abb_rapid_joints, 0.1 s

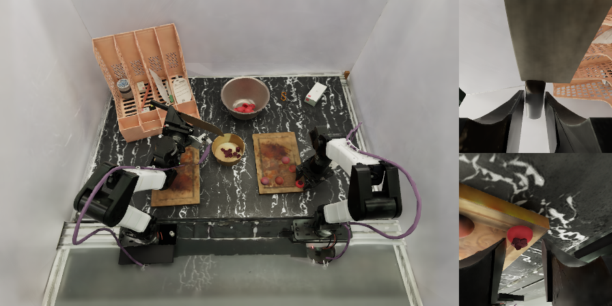R joints 3 79 40 -54 -1 62, 170 -266 42, -4 1 -100, -86 -51 3, 42. L joints -26 83 21 64 -17 109, 377 209 227, 99 -16 4, 9 31 -95, 22. Camera -203 23 971, 48 -1 -88, -4 -100 -1
T_ROB_R: MoveAbsJ [2.9,78.7,40.2,-53.5,-1.2,61.5], vmax, fine, tool0;
T_ROB_R: g_MoveTo 41.6;
T_ROB_L: MoveAbsJ [-26.4,83.3,21.0,64.4,-17.1,108.9], vmax, fine, tool0;
T_ROB_L: g_MoveTo 21.6;

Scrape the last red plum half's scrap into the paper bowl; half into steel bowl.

T_ROB_R: MoveAbsJ [2.4,80.2,39.2,-49.4,-1.0,61.7], vmax, fine, tool0;
T_ROB_R: g_MoveTo 42.0;
T_ROB_L: g_MoveTo 0.0;
